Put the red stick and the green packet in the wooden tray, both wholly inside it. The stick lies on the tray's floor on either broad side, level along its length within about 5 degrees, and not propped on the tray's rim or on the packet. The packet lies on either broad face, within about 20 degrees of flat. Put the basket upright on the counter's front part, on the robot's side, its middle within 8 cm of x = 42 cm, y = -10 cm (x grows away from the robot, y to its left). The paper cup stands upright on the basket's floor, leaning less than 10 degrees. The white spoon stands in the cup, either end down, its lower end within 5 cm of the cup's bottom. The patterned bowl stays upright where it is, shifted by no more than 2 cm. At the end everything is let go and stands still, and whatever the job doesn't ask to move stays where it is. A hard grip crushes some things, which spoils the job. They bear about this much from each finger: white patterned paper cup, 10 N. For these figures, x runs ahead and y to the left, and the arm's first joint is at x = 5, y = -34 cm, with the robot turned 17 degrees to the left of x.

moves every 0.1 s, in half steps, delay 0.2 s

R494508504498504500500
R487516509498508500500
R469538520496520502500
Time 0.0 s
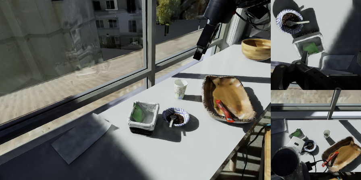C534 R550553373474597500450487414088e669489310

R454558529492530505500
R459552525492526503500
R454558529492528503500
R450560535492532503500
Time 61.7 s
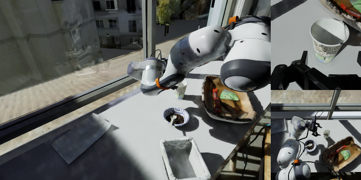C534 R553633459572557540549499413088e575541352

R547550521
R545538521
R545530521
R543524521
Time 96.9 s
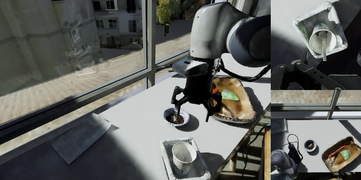C534 R544599347494598484593500464088e655486334

done
